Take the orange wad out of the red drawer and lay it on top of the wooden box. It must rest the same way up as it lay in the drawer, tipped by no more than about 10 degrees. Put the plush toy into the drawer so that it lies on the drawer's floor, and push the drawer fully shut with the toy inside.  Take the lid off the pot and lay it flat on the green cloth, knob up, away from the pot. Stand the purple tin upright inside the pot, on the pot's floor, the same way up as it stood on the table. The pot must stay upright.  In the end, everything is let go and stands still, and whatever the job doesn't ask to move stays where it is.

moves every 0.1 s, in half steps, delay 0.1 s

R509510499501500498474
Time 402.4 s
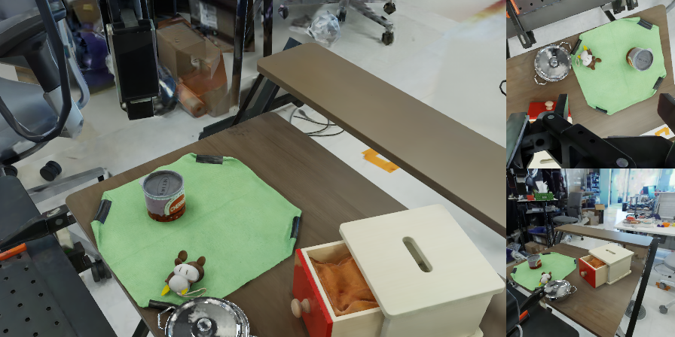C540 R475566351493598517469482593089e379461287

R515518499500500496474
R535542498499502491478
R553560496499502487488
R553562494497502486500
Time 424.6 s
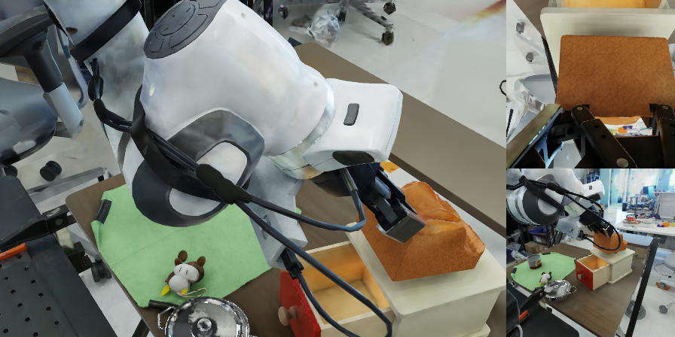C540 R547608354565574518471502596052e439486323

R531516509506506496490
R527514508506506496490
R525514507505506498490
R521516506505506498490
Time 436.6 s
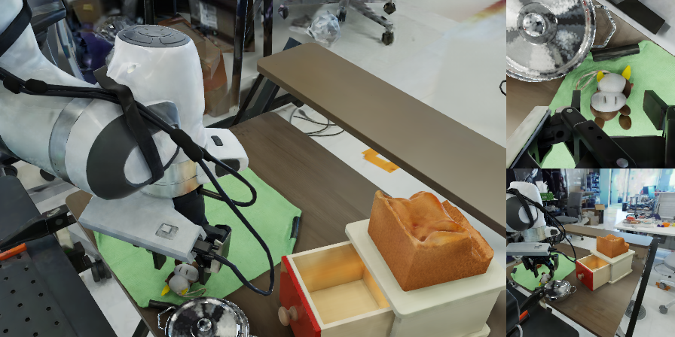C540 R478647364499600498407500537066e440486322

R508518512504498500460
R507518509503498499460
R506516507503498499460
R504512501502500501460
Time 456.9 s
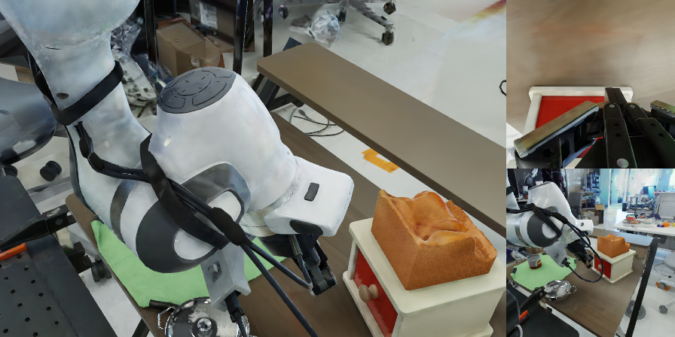C540 R525640355540591513470500595008e445494328

R426486475492494522525
R427482473492494522515
R425484468491494524506
R411486465490494528500
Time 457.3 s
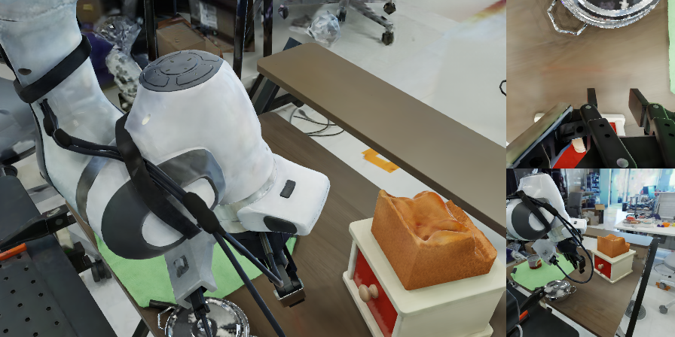C540 R513639351528596509468500595039e441487322

R433488473492494522500
R438486472492494521500
R443486475493494519500
R443488475493496519500
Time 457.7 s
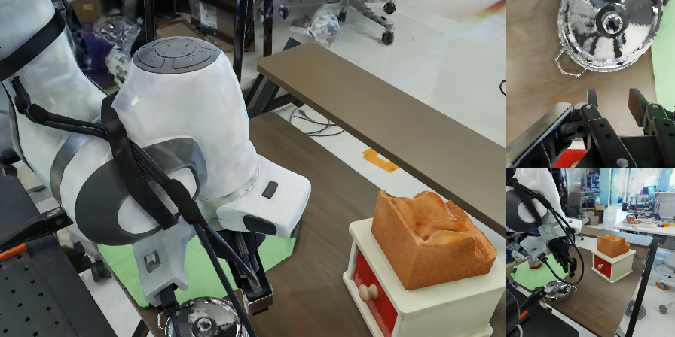C540 R502638347516599506465500594038e438482316

R453490476492496516500
R463490480493498512500
R470490482494498511500
R475492486497500509500
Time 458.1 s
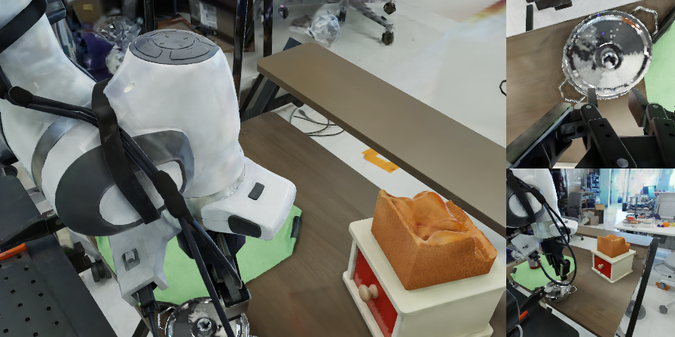C540 R494637344507600503463500593038e436479312

R481494489497500507500
R485494490497500507500
R490494492498502506500
R492494493498502506500
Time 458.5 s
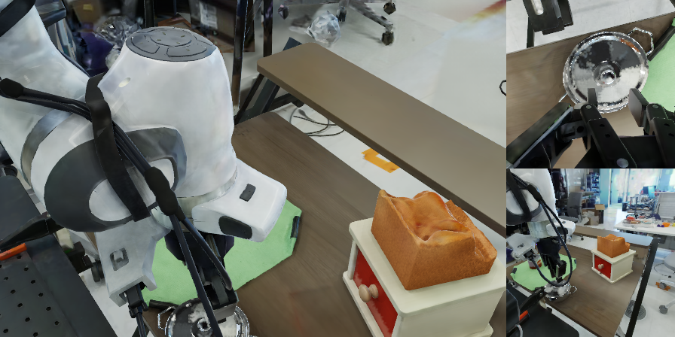C540 R489637343503600501461500592038e435478310

R492494493
R494494493499502504500
R498494495
R503494497
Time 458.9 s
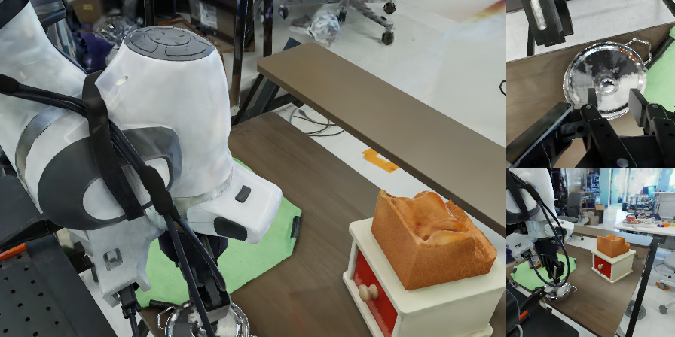C540 R487637342501600501461500592038e434477310

R507494498
R508496501
R508496501
R506498500
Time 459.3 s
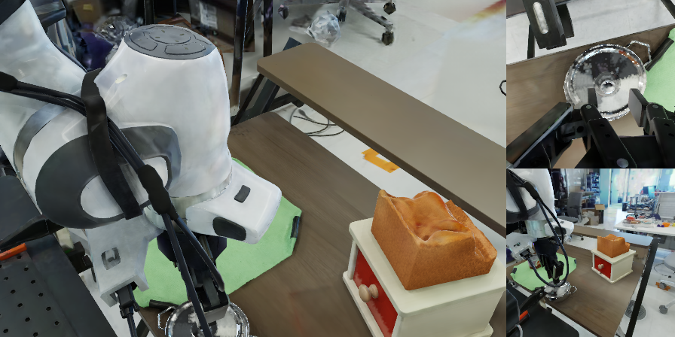C540 R487636341500600500461500592038e434477309

R506500502
R506500502
R505502504
R503502503
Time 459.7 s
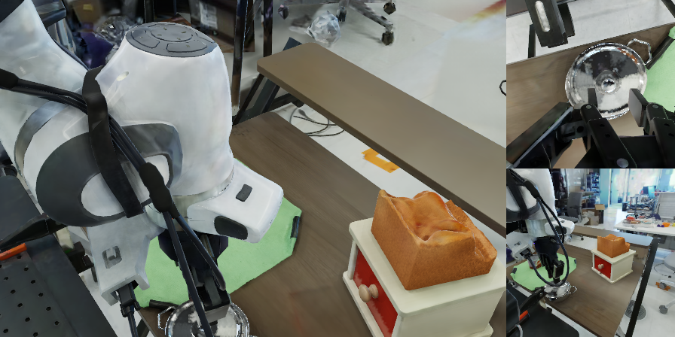C540 R487636341500600500462500592038e434476309

hold
hold
hold
hold
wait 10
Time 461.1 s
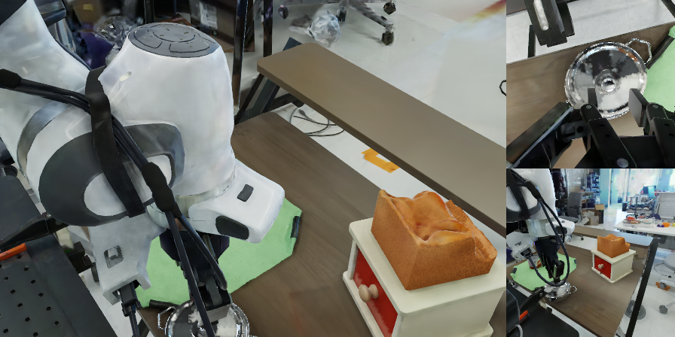C540 R488636342500600500462500592038e434477309

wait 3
R500512500
R502524501
R502540501
R504552500
R507552498
R509546499
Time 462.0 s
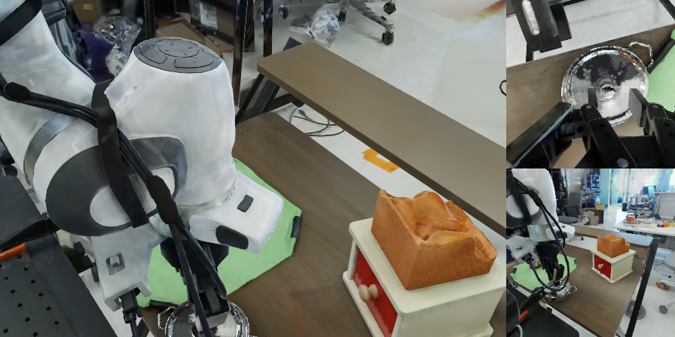C540 R487640342498600500463499593038e437479311

R510530497
R510516497
R510506495
R510500495
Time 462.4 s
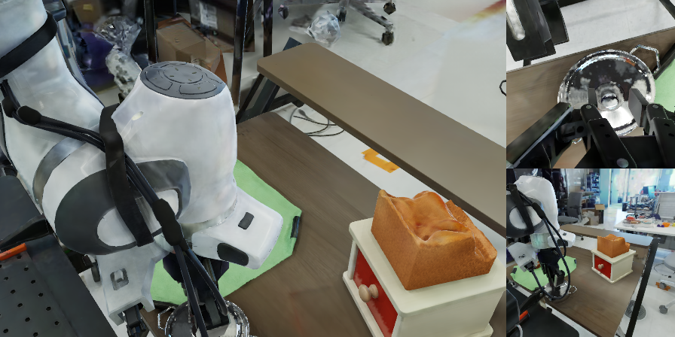C540 R487645342498600500463499593038e441483312

R508498495
R508498495
R504500495499498497462
R501500496499498497462
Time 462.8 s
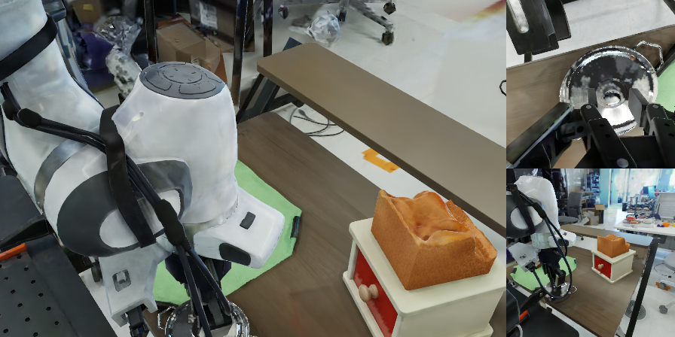C540 R488645342499600500462499593037e441483313

R499500497500500500466
R498500499500500500476
R496500499500500500484
R496500499500500500484
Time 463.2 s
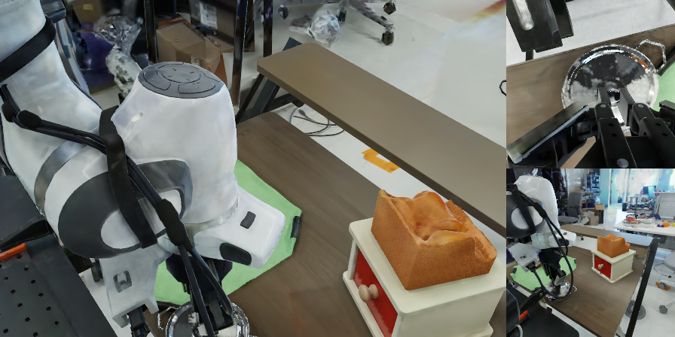C540 R488645342500600500462500592017e440483313

R496500499500500500484
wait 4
R494488498
R493474497
R494450500
R495426502
R499422521
R498426533
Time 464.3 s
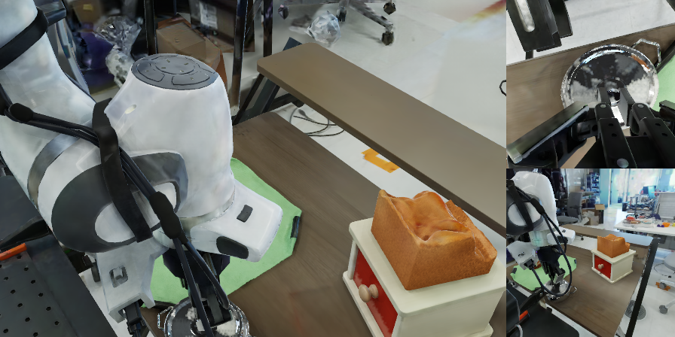C540 R488642342501600500461500592017e438481312

R498450557
R499472577
R500488579
R505498589
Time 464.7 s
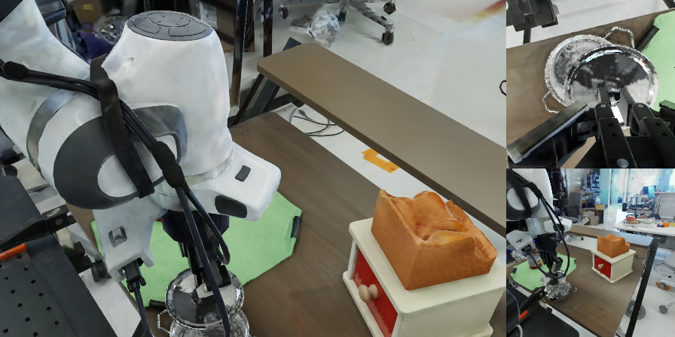C540 R488636350502600500461500592017e434478313

R509506595500504506490
R511514602500504506490
R512514581500504506490
R512516583500502506490
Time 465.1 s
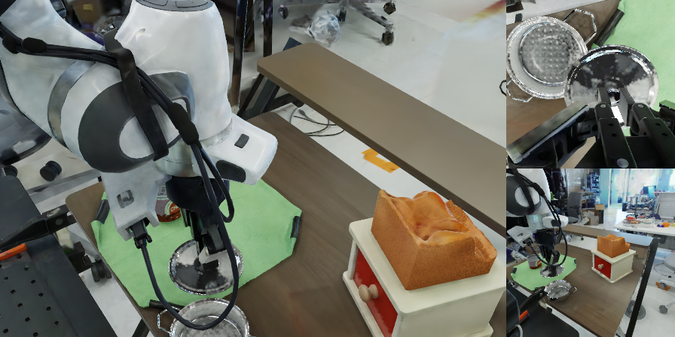C540 R488636362502600500461501592017e434479318

R512516588498502506490
R513514592498504506490
R512516600498504506490
R514516599500504504490
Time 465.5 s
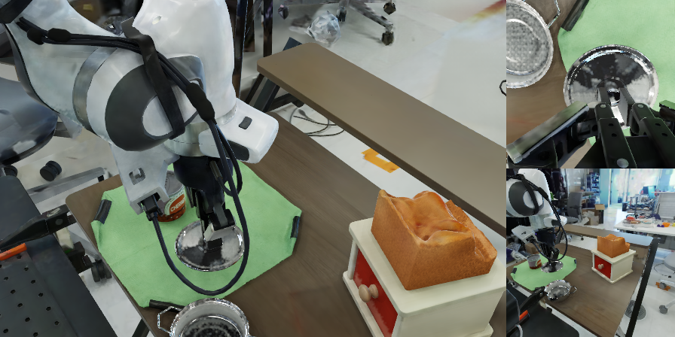C540 R488638373502600500461501592017e436483324

R513514573500504504490
R513526556500504506490
R512536543498504506490
R512538537498504506490
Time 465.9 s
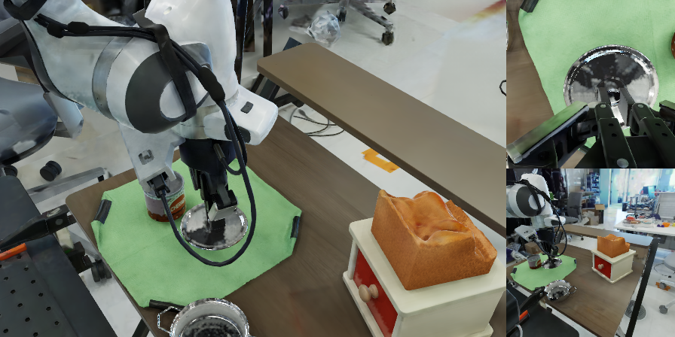C540 R489641383502600501461500592017e438487329

R511540528498502506490
R511536521
R511532515
R513526511
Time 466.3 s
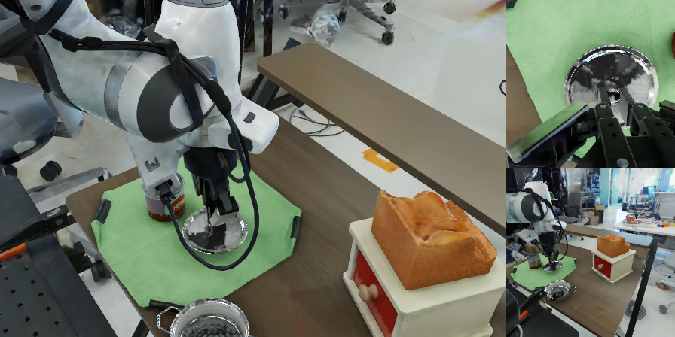C540 R489646386501600500461500592017e440492332

R513518511
R512516513
R512516513
R510514512
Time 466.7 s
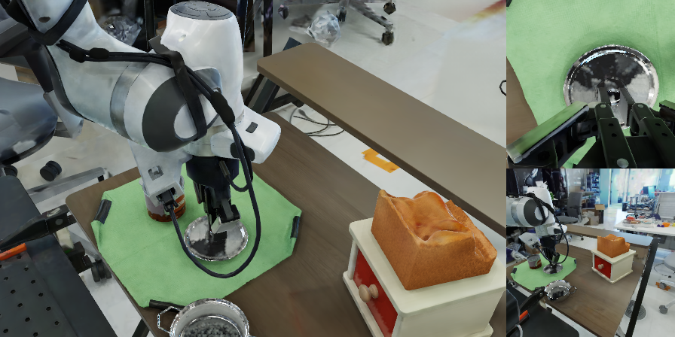C540 R489650386500600499461501592017e442495333

R510510512
R510504512
R510500512
R510498512
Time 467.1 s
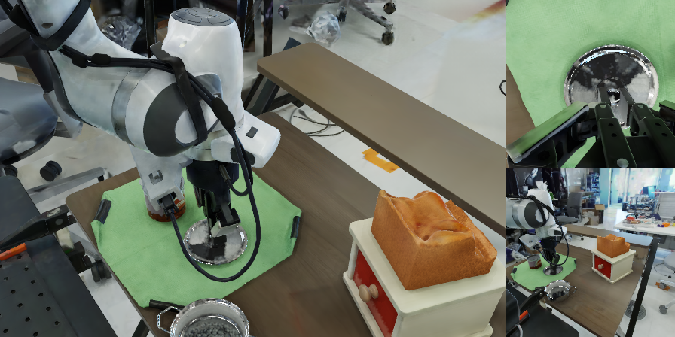C540 R489651386500600499461501592017e442496334

R507500509
R504500506
R501502503502502501520
R500500500500500500520
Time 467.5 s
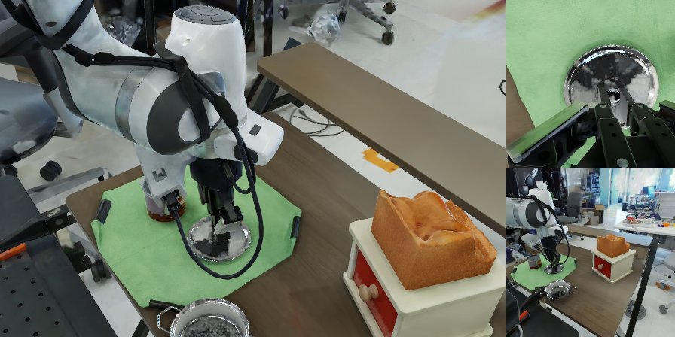C540 R490651387500600500462500592017e442496334

R498500499500500500519
R498500499500498500510
hold
hold
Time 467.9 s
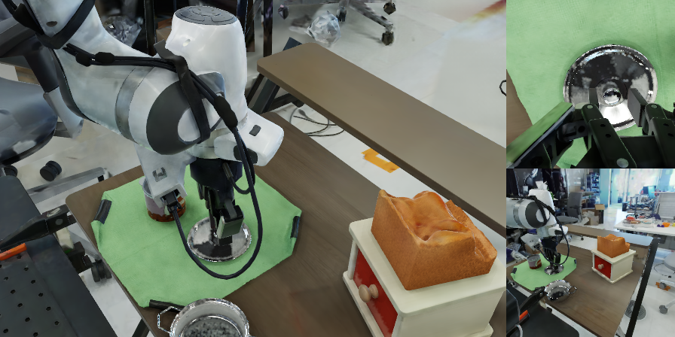C540 R490651387500600500462500593036e442496334

hold
hold
hold
hold
hold
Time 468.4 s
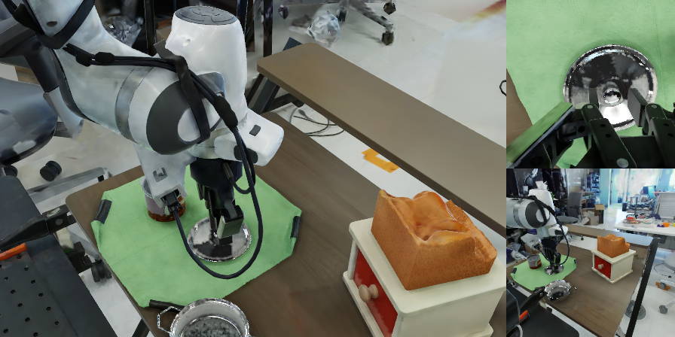C540 R490651387500600500462500592036e442496334

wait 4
R498486499
R498474499
R498452499
R498430499
R486426503499500502540
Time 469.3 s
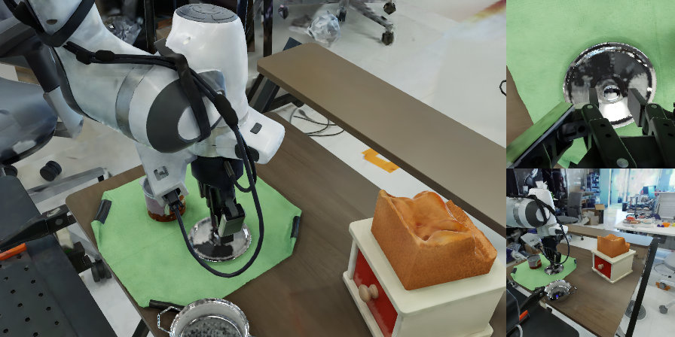C540 R491650388501600500462500592036e442495334

R470430506499500504540
R442440519497500503540
R423448529496500505539
R426458526496502505530
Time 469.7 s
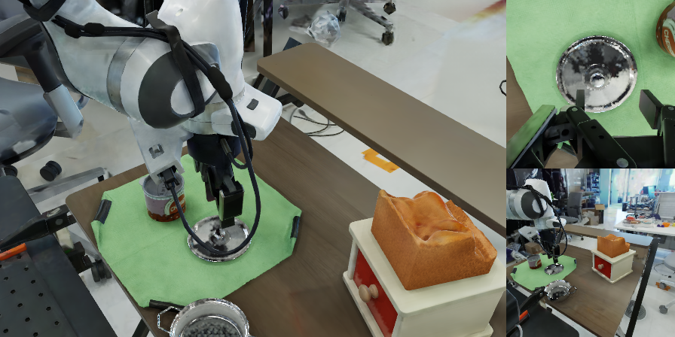C540 R489643391501600502461499592063e438491333

R422458531494504504521
R428458527495506502511
R433460524495506502500
R442464517495506502500
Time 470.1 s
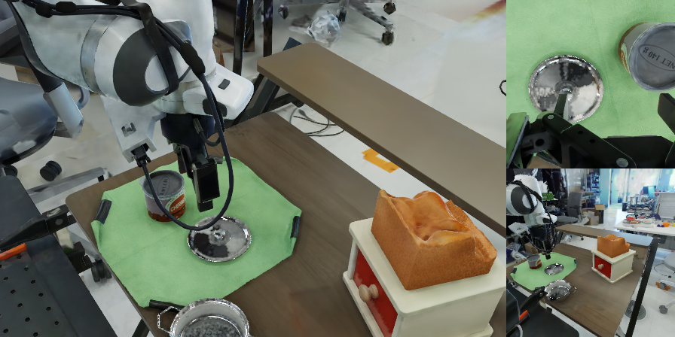C540 R479639397501600502460498591089e434488335

R451466512495506502500
R459468508495506502500
R462470505495506502500
R467472503495506502500
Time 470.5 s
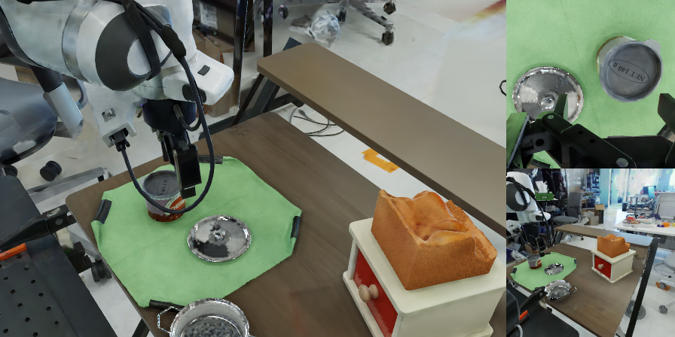C540 R474637401500600502460498592089e431486336

R470474501495506502500
R473476498495506502500
R473476498495506502500
R472476500493506502500
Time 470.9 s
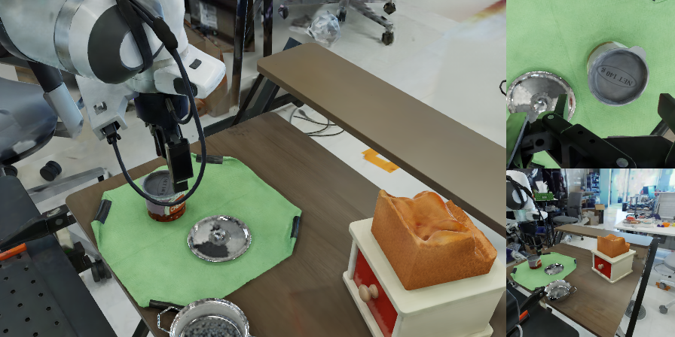C540 R471636403500600502460498592089e429485336

R473476498494504500500
R477478498496504500500
R483480494496504500500
R489480489496506500500
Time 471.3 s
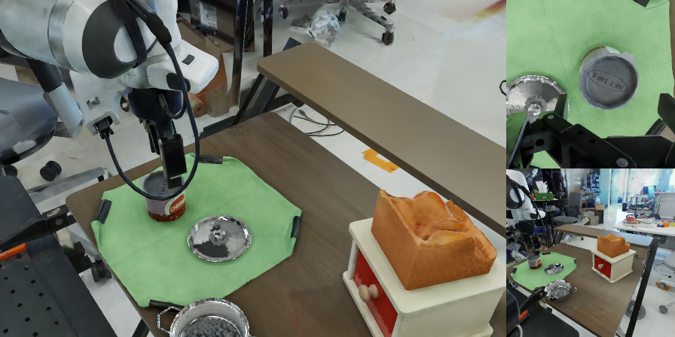C540 R469635404500600502460498592089e428485337

R491482490496506500500
R491482490496506500500
R491484490496504500500
R492486493
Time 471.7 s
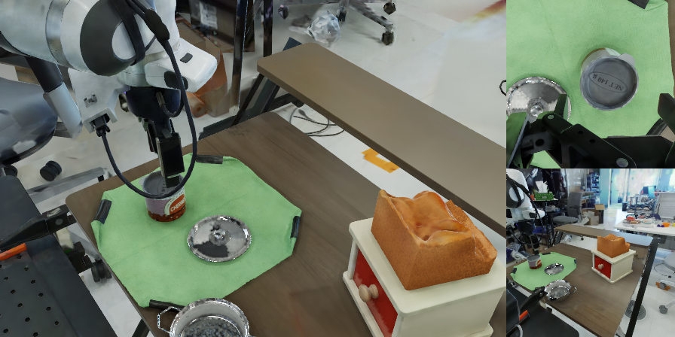C540 R468634403500600501461499592089e427484336

R495492496
hold
hold
R503506499
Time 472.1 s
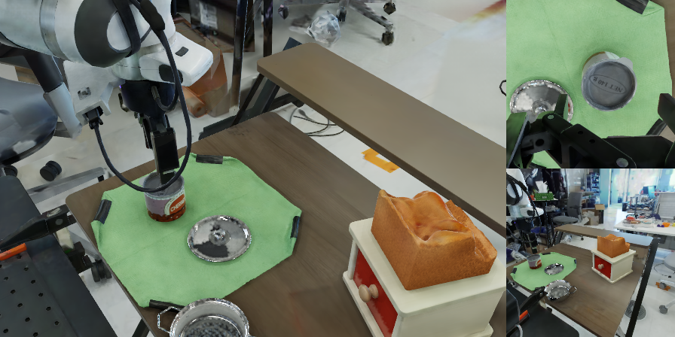C540 R467632403500600500462500593089e426482335

R504506501
R504504501
R504504501
R504504501
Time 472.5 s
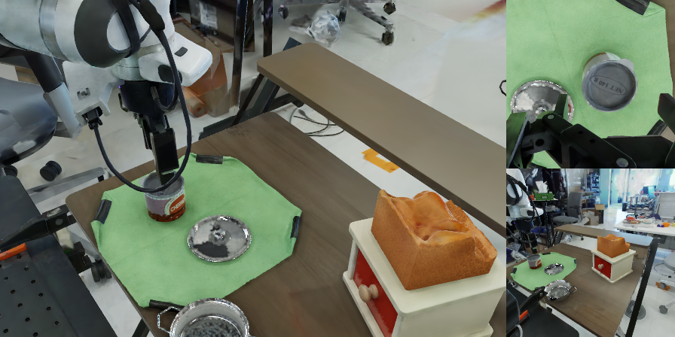C540 R467632402500600500462500593089e426482335

R504504501
R504504501
R504504501
R503504503
R503504503
R500504504
R502504505
R502502505
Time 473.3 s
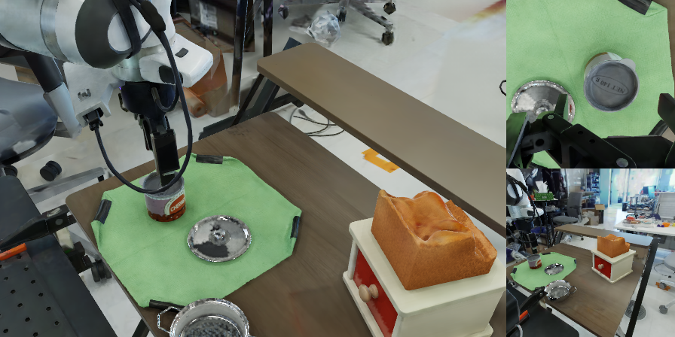C540 R467633402500600500462500593089e426482335

R502502505
R502500505
hold
hold
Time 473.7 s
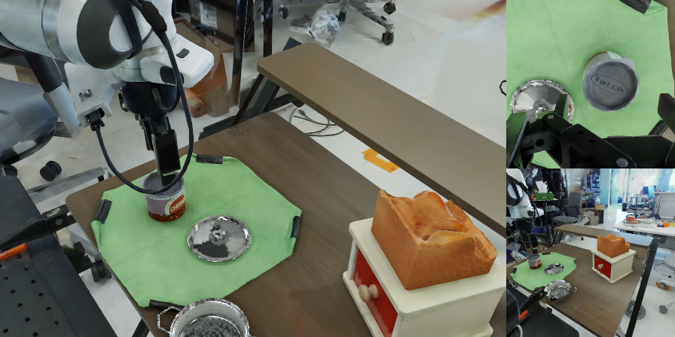C540 R467633402500600500462500593089e427483335

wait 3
R500510500
R499520502
R501542503
R503562503
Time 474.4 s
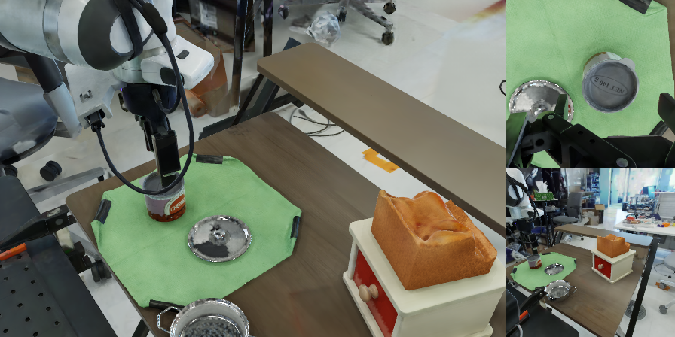C540 R467634403500600500462500592089e427484336

R505566504
R507564503
R509550503
R509536503
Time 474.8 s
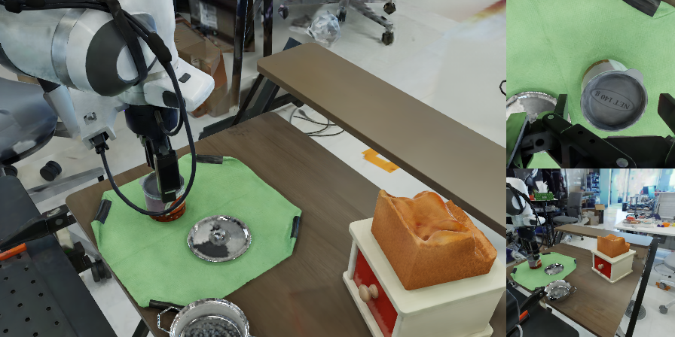C540 R466642403499600500462499592089e431488339

R509520503
R507508503
R507502503
R506498500
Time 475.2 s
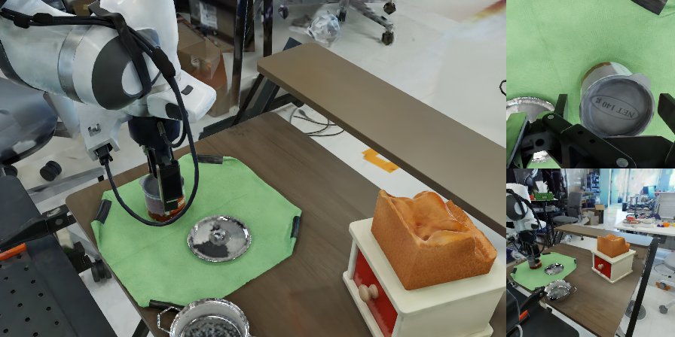C540 R467646403498600500462499592089e432491341

R507498498
R505500498
R503500497499500497460
R501498498499500497460
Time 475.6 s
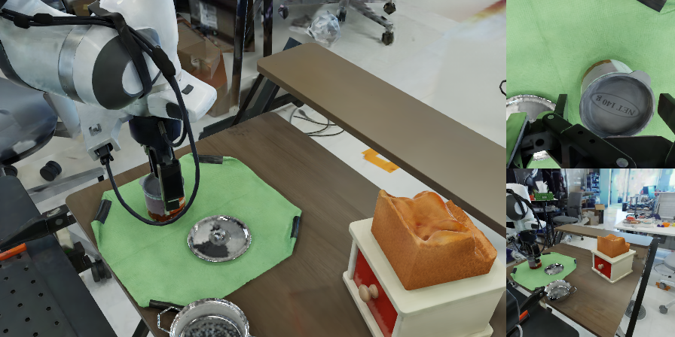C540 R467646403499600500462500592087e432491341

R501498498500500500460
R501498498500500500460
R501498498500500500460
R501498498500500500460
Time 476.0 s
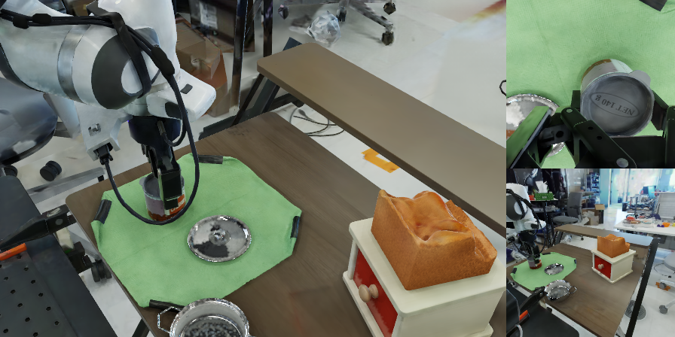C540 R467646403500600500462500592066e431491342

R501498498500500500460
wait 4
R498486495
R496474494
R498452489
R499432480
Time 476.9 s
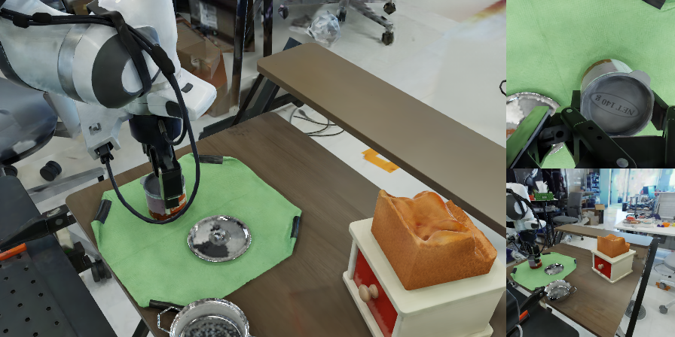C540 R468645404501600500462500592066e431491341

R505432459
R509440437
R514458416496498505490
R519472403498498506490
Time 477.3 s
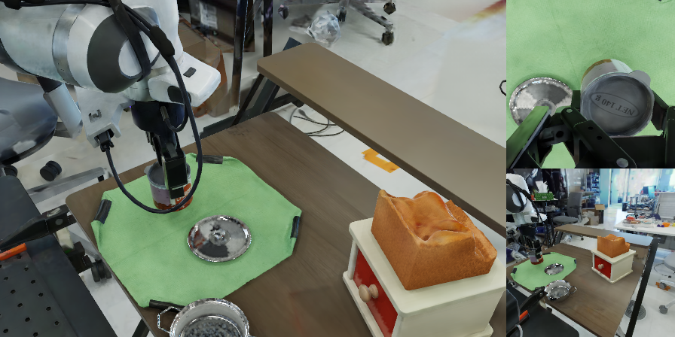C540 R471638400503600501463500593066e429486337

R519482403498496506490
R520484405498496506490
R519484409500496504490
R521484410502496505490
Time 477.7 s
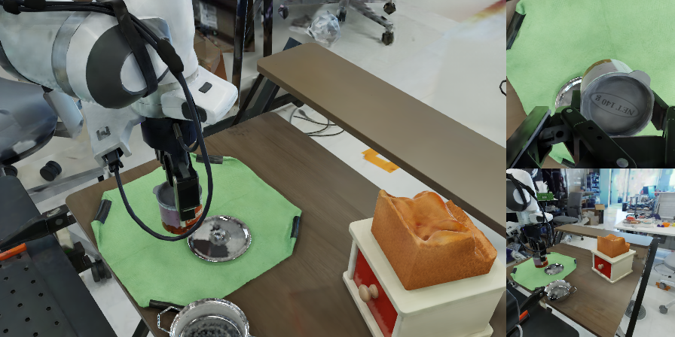C540 R477636386501600499464502593066e430482330

R511484436
R512484434
R514484435
R517484425
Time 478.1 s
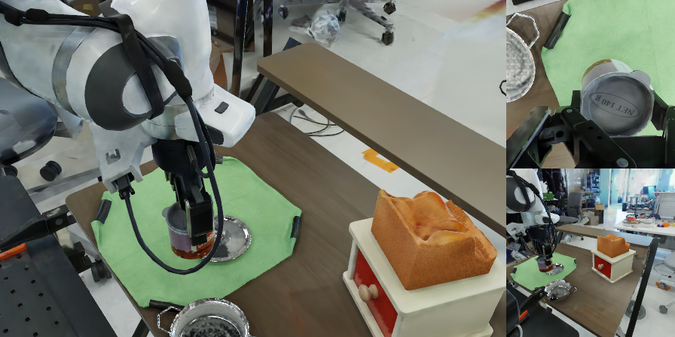C540 R482636374501600498463502593066e432480325

R511486442
R512486438
R511486442
R510486444
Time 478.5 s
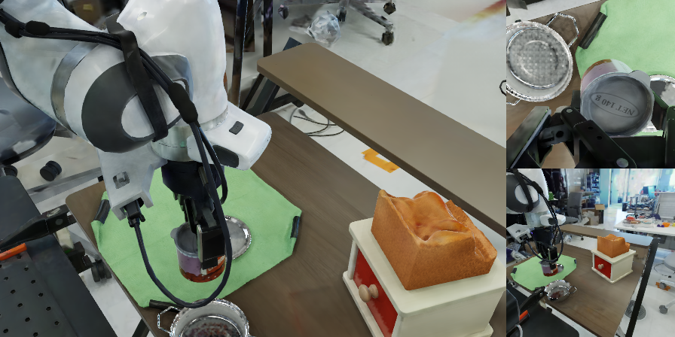C540 R486635364500600498463502593066e433479320

R509486452
R507486460
R503488469
R501488475
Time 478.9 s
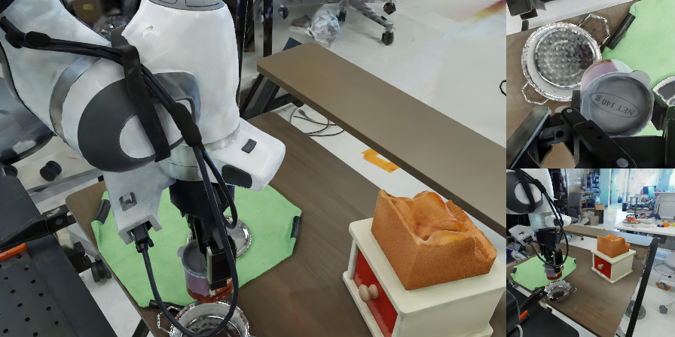C540 R489634355500600498463502593066e433478316

R499488480
R498490482
R497490486
R496490488
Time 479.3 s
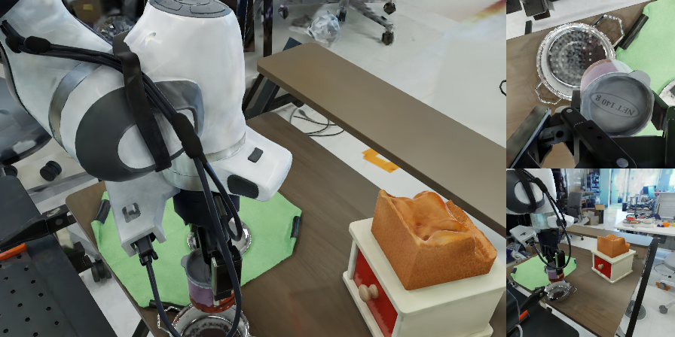C540 R490634352500600498463502593066e434477314

R499490487
R498490489
R496490492
R494490498
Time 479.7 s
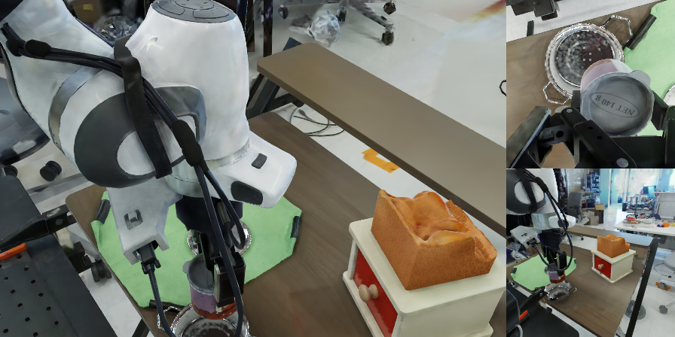C540 R491634349500600498463502593066e434477313

R493490502
R492490504
R492492504
R495494502
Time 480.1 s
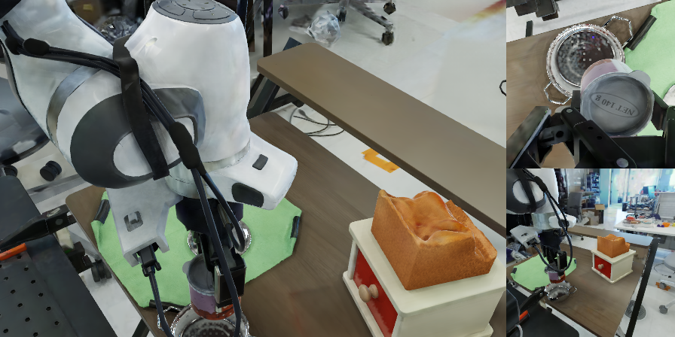C540 R491633349500600499462500593066e433477313

R497496501
hold
hold
hold
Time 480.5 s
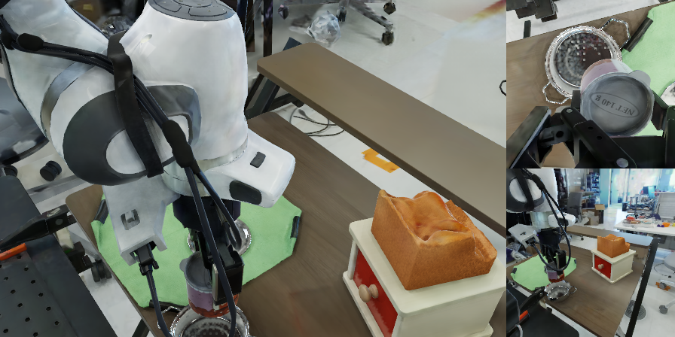C540 R490632349499600500462500592066e433476312

hold
R500506489
R499508480
R499516463
R499524451
R501536458
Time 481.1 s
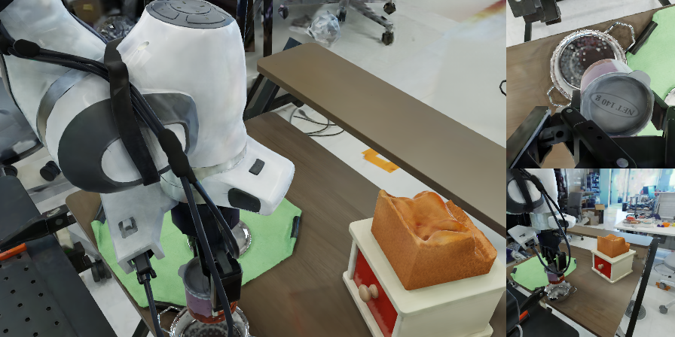C540 R490633347499600501462499593066e433476311

R501546468
R503552482
R503552493
R504550495
